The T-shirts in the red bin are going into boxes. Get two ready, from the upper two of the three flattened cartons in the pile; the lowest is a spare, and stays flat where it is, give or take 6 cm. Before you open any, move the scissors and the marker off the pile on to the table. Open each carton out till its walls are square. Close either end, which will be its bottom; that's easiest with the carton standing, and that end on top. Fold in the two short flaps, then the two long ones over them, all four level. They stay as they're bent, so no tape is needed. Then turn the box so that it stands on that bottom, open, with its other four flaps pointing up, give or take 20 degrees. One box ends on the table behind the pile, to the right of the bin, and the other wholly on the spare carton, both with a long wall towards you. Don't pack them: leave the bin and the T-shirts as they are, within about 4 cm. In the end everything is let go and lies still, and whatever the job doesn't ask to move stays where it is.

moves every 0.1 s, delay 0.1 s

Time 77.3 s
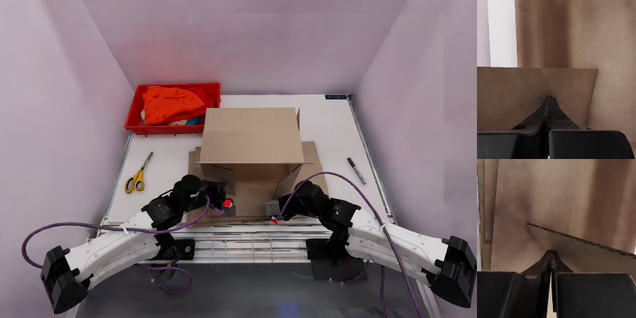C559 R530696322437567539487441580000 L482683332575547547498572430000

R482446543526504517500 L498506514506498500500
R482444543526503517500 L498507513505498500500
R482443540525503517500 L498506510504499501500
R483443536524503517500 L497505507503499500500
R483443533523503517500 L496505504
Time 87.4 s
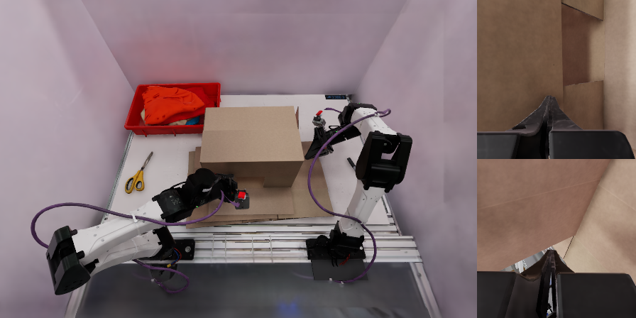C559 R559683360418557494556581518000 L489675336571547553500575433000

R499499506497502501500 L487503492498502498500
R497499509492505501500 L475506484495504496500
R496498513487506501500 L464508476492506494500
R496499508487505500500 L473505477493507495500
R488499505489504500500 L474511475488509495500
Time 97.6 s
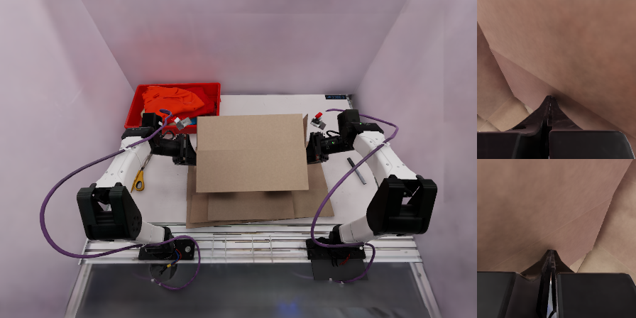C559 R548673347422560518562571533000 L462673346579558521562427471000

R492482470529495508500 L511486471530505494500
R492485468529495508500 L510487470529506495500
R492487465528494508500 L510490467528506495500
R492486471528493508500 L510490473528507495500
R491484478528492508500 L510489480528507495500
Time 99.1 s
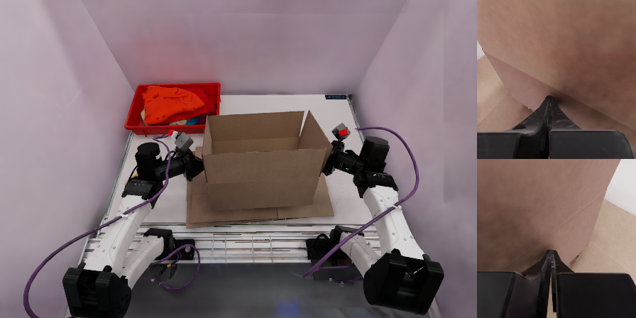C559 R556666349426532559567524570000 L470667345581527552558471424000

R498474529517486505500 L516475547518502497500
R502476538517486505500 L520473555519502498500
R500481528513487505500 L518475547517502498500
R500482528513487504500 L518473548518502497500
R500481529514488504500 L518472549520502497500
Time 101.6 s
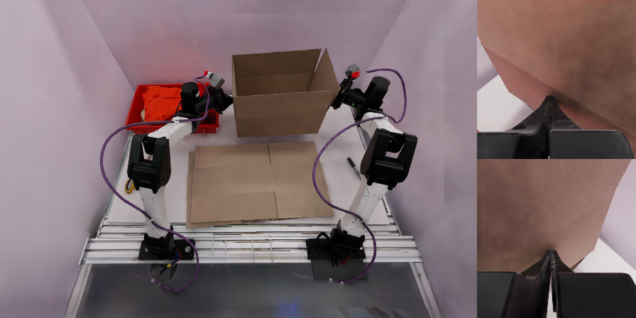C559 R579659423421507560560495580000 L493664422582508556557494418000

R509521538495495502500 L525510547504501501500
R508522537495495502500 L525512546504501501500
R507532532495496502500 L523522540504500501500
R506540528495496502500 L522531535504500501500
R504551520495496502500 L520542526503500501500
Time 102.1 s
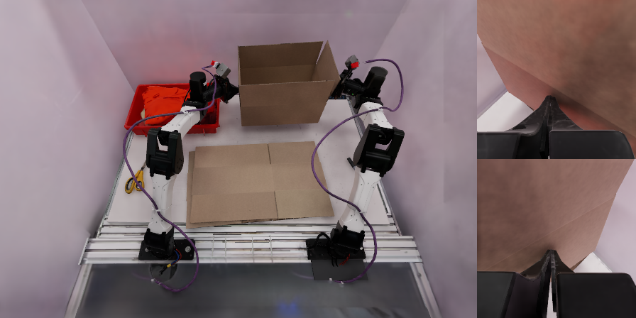C559 R583664438420507559559496580000 L497668438583508556556494418000

R502556516495496502500 L518547522504500501500
R500554509496496501500 L516546515504500501500
R499547506499496501500 L515539512507500501500
R498536503501497500500 L514528509509500500500
R498529502504497499500 L513520507510500500500
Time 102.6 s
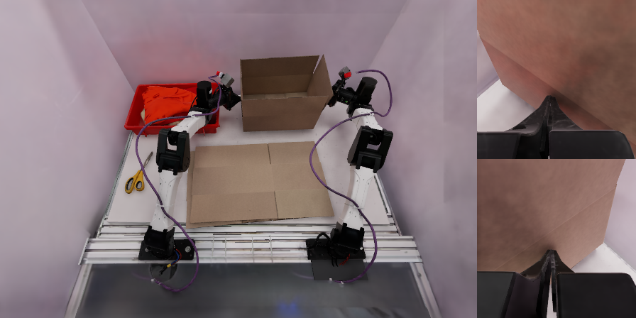C559 R585682442419509558559503581000 L499686442582511556557491418000

R497522500503497499500 L513514505509501500500
R497520499502497500500 L513513504507501500500
R503520499500497500500 L506512503506501500500
R509519499500497500500 L500512503506501500500
R513518499499497500500 L496511502506501501500
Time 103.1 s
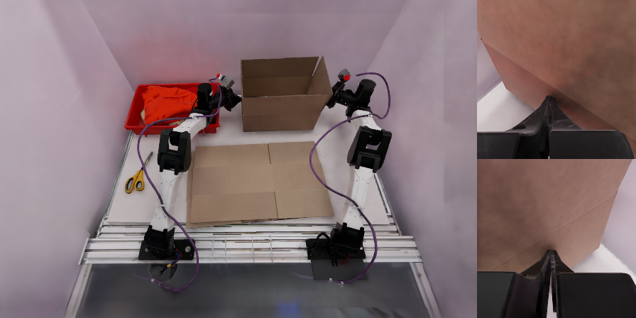C559 R585683442419508558558500581000 L499686443582509556556493418000

R512516500 L496511503506501501500
R515512501 L492510503505500501500
R517511502 L489507505505499501500
R520510502 L486506506505499501500
R522512503 L483503507505498501500
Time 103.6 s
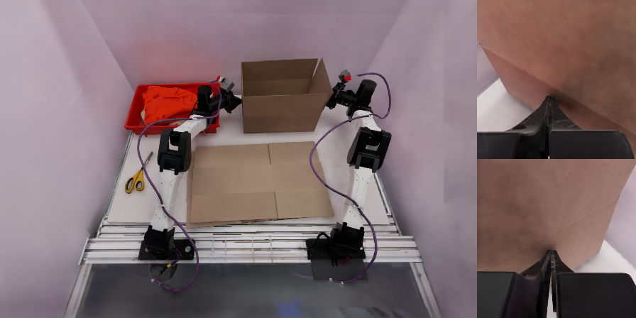C559 R586683442416508554555502584000 L500689441584509553554493416000

R525513503 L480501509505497501500
R526514504501503499500 L478500510505496501500
R525515505501504499500 L477499512506495501500
R523515505501504499500 L477496514506494501500
R521515505501505498500 L478495515506494501500
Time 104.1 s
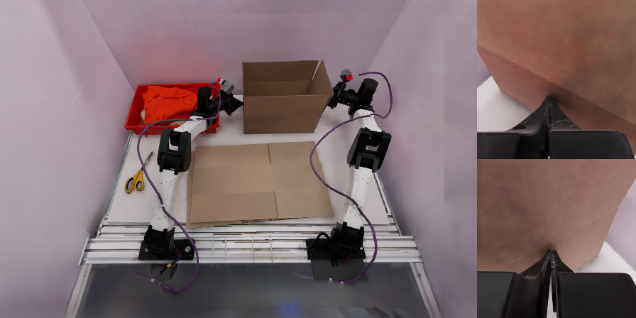C559 R586683441415508552552502585000 L500690439586509550551492414000

R521514505501505498500 L478494516506494501500
R521514505501505498500 L478494516506493501500
R522514505501505499500 L478494516506493501500
R520514505501505499500 L479494515506493501500
R519513504500505499500 L482495514506494501500
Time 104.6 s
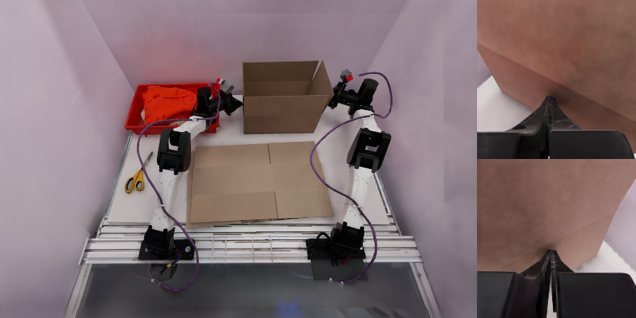C559 R588684441415508552553501585000 L498690440586508551551493414000

R514508504501504499500 L487496511505495501500
R506500504502503499500 L495498506503497501500
R499496504 L502499502
R496496503 L504500500
R496496502 L504500499
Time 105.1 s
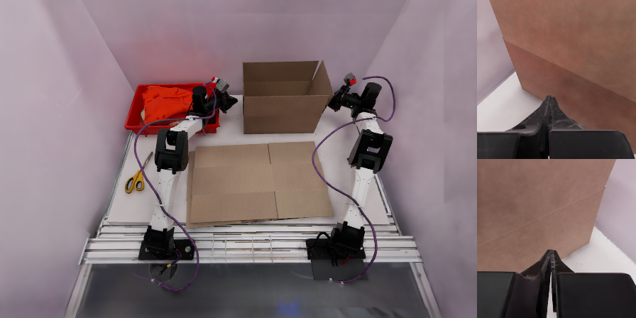C559 R592687442417508555555501583000 L494689443583507556556498417000

R497497501 L503500499
R498498500 L503500499
R497498499 L503500499
R497499499 L503500499
R497499499 L503500499
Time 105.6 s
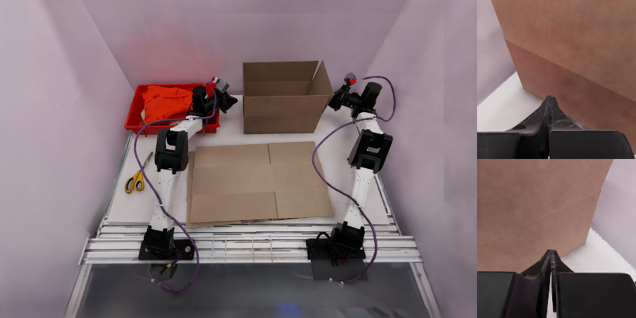C559 R593687442418508556556499583000 L494689444583507556556498417000

R498499499 L503500499
L502501499
L502502499
L501502499
L500502500
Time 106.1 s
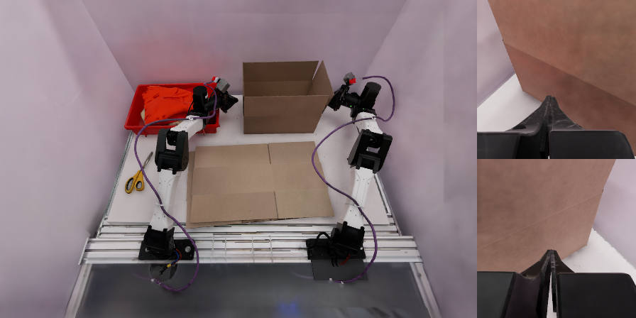C559 R592687442417508556556500583000 L494688443583506556556498417000

L500503500
L500503499
L499504499
L500504499
L500504499
L500504499
R509485483500499499500 L490489483
R518471467500499498500 L481475466499501502500
R517466456501497492500 L481470453500502507500
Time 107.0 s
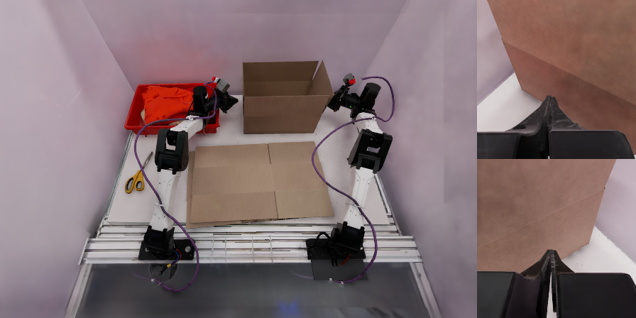C559 R591689439417510555556506583000 L494692439583511555555493417000

R519457453507496486500 L486452453507505511500
R515463452509493483500 L488448457511506514500
R505480448506491482500 L490465455509506517500
R499494446503490482500 L492487451504507519500
R498501442500490483500 L493501451500506520500
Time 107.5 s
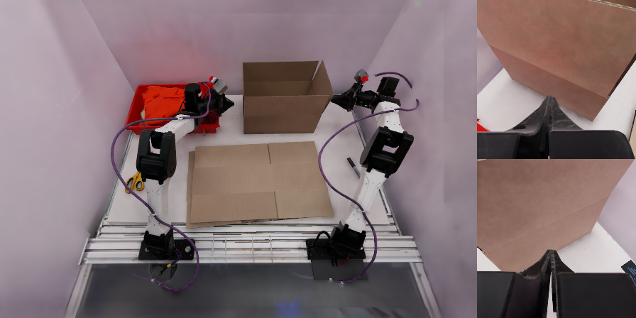C559 R597675427418520554553491584000 L490676424584517552552506415000

R498498440500491482500 L499504449499506521514
R498488443502491481500 L502503448499506521507
R496483446504491481500 L503500447500506521506
R496485461504493486500 L499501461500504516500
R486495470503492488500 L502506463498502515511
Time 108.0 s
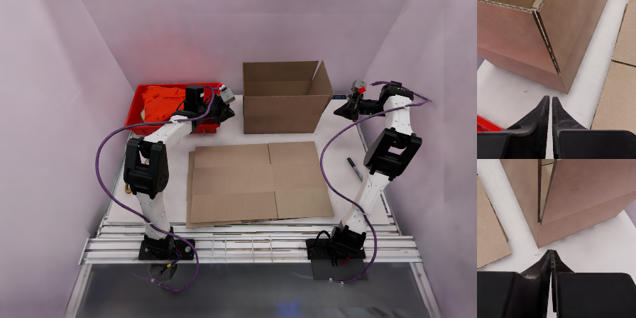C559 R595674408419538545542483589000 L491673406582535545542516410005

R478503477502492489500 L506511463496500515512
R468509477500491488500 L513515457494500516509
R471504485502492490500 L512510463496500513500
R468498494505492491500 L513507466497499512515
R467499499505493492500 L511509468496497512515
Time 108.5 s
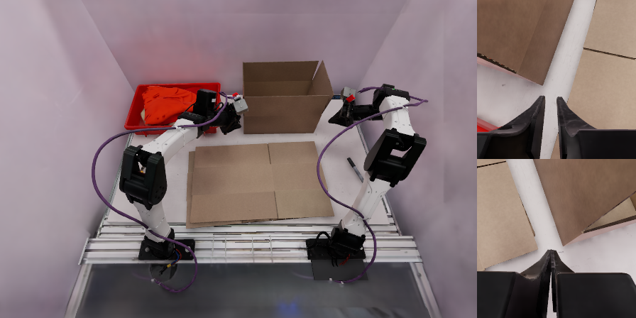C559 R585674397421550536530480593000 L498674391578549539535519408019

R462506498503493493500 L515512465495496513512
R470505500502495495500 L513511470495496511500
R467504499502495496500 L512510467496496511509
R468503497503496496500 L508509466496494512509
R463505493502496496500 L508509462496493513507
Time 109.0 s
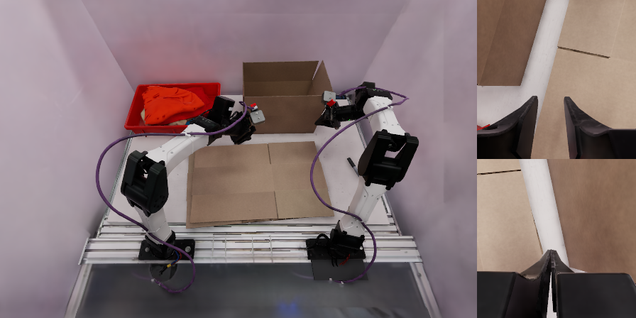C559 R572677395422555530520477595000 L506678380570561538532521408038

R470502496503497496500 L506507468497494510500
R467500497504497497500 L504508465498494511500
R468502495504497497500 L500510465498494512500
R465506491503497496500 L500511460499493514500
R471503495503498497500 L500508466499495511500
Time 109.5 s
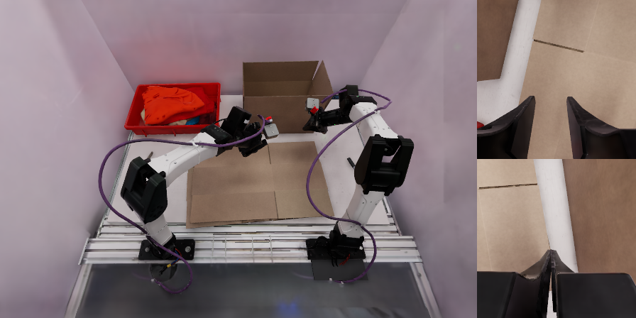C559 R559679390424559526514476596000 L511679368562569538531523408039

R469502493504497497500 L498508465501494511500
R470503492504498498500 L493509466502493512500
R466506487504498497500 L492510461503493514500
R472503491504498498500 L494508467503495511500
R470502490505498499500 L491507466505495512500
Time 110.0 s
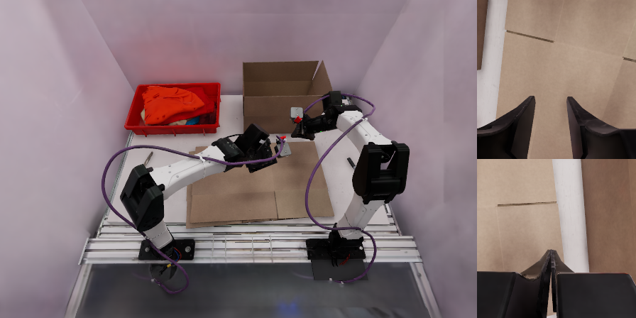C559 R545682382425563522506474596000 L516682350551577539526529408039

R472503489506498499500 L486508467506494512500
R469507484505499499500 L483509462508493514500
R473503489505498499500 L486507469507495511500
R471501488506498500500 L483507470509495511500
R473502487506499501500 L479508472512494511500
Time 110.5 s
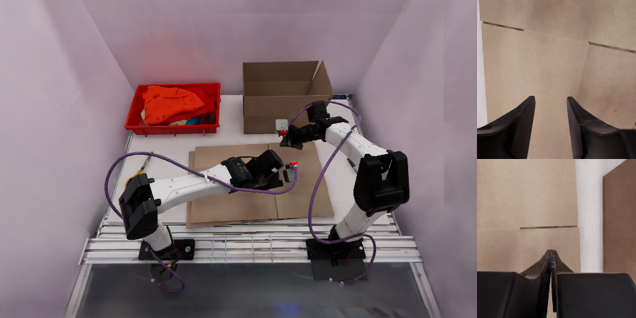C559 R534684374426564520500470596000 L515684335542580544520539410039

R471507479506499500500 L476509466514494512500
R475503486505499501500 L481505473512496510500
R475501486506499502500 L480504477514496508500
R477502486507500503500 L477503482516495507500
R475507477506500502500 L473505478518495508500
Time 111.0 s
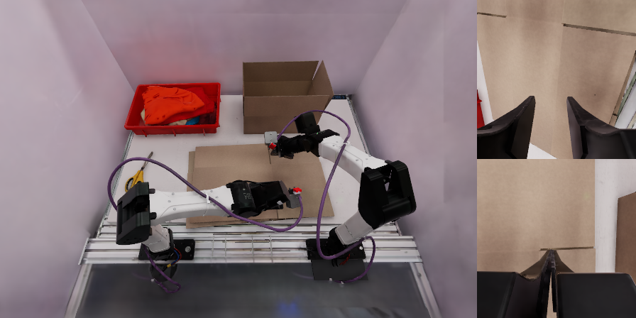C559 R526687365426565520498468595000 L512687323534578552514551415039

R477502483506499502500 L481502482515497506500
R477500484506499503500 L481501485516497504500
R479501484507500504500 L478502488518497503500
R478507474506500504500 L474503485521498503500
R480503481505500504500 L482500488517498501500
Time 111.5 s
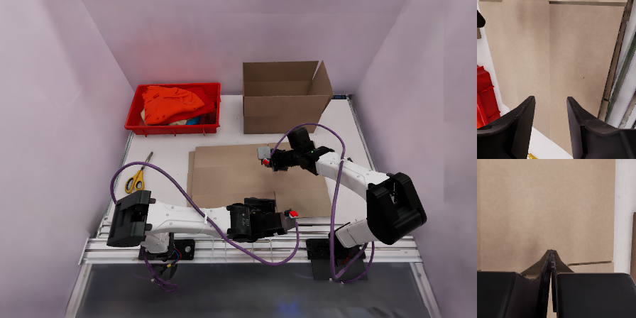C559 R519691353426564520495464593000 L506689313531571563506565424039

R481508488506500505500 L483499488520499499500
R483516493506501505500 L481498487524500497500
R487518495505501504500 L480500491521499498500
R489522498504501504500 L481508487522501497500
R490519510505502504500 L484510491522500495500
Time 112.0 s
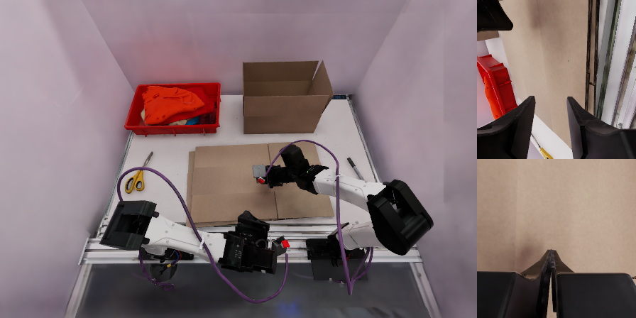C559 R514698342424562520493462592000 L501692303535559573498578438039

R492518512504502504500 L484512496520499495500
R494517510502501502500 L489517499515499497500
R494510510503501503500 L493517507511496496500
R494506509503500503500 L495518510508495496500
R495508507 L495518509507496497500
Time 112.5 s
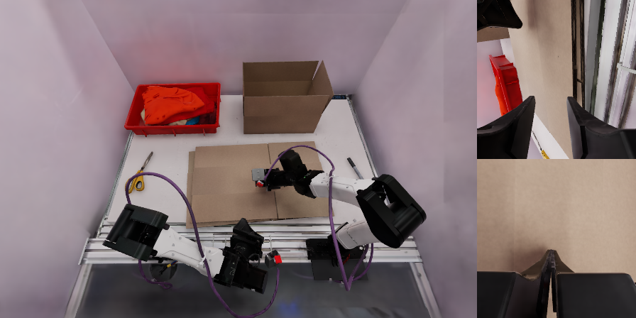C559 R513703344423560523495459591000 L498699300539548579498586449039

R496509506 L495514508507496498500
R496511505 L495510509506497498500
R496512504 L494508510506497499500
R496514504 L492507511506497499500
R497511503 L492505510507497500500
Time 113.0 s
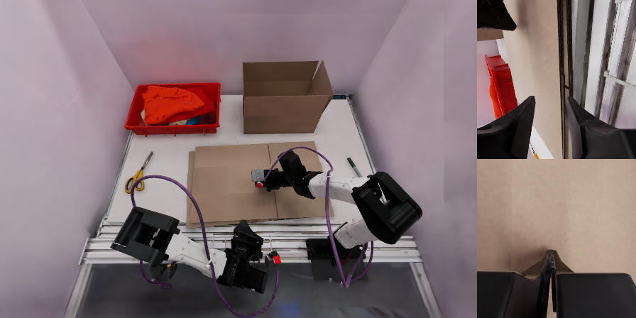C559 R513706344423560523495459591000 L499703300540547579501586448039

R496508504 L492506511507497501500
R497507503 L492507512507497502500
R497507503 L491507513507497502500
R498507503 L491505513507497503500
R498507503 L491502512507497503500
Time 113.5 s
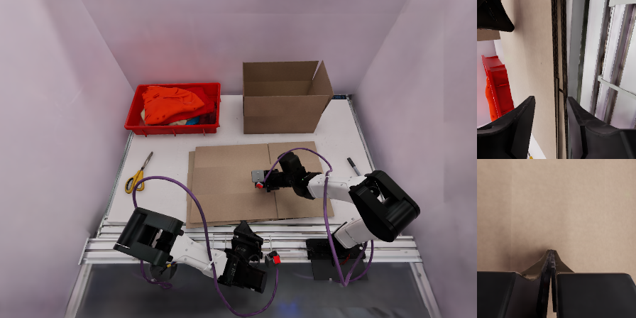C559 R513706344423559524496458591000 L499706300540547579503585448039

R498507502 L491501511507497503500
R499507500 L490500511507497503500
R501506498 L490500511507497503500
R502506497497500498500 L491500510506498503500
R503506496497501498500 L494499507505498502500
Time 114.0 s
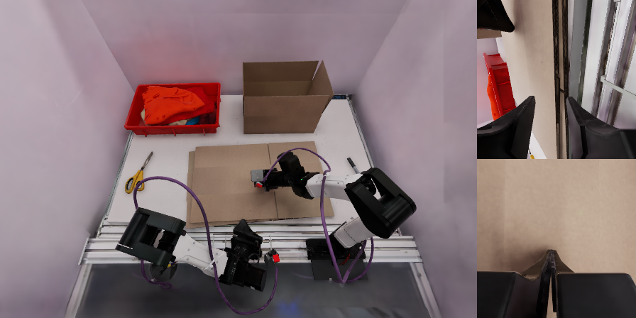C559 R511706346421557525496456590000 L498706302539545581502587451039

R503506496497500498500 L497499503503499501500
R503506496497500498500
R503506497497501498500
R503506497497500498500
R503506496497500498500
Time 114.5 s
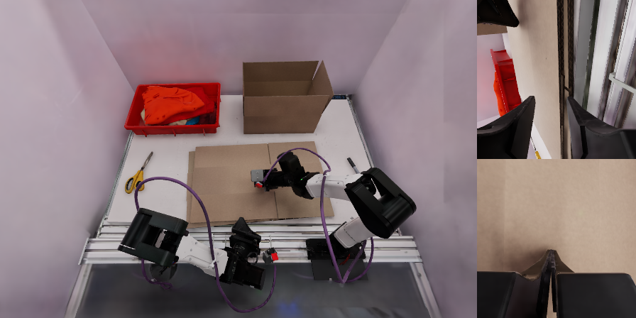C559 R511706346421557525496456590000 L497706303537542583501589454039

R503506497497501498500
R503508497497500498500 L501502504
R503509497497500498500 L501503510
R503509497497500498500 L501503513
R503509497497501498500 L500503514
R503509497497501498500 L503501511
R503509497497501498500 L505500509498502498500
R503509496497501498500 L504496508497502497500
